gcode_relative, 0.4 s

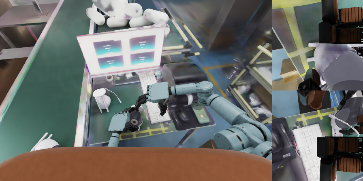R 424 -84 147, -18 -24 -95, -50 -81 30, 122, tips -78 -50 122, -114 -187 106, -89 -199 102, -14 -81 62, 6 -92 53. L 393 17 48, -2 -60 -80, 97 16 -15, 79, tips -68 67 111, -94 164 114, -68 172 112, -12 82 61, 8 92 53. Base. Camera 62 3 776, 62 2 -79, 1 -100 -1

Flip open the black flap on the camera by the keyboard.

T1 G91 G1 X-1.9 Y0.4 Z-1.8 A0.2 B-0.1 C0.0 S123.3
T2 G91 G1 X0.0 Y0.0 Z0.0 A0.0 B0.0 C0.0 S34.2
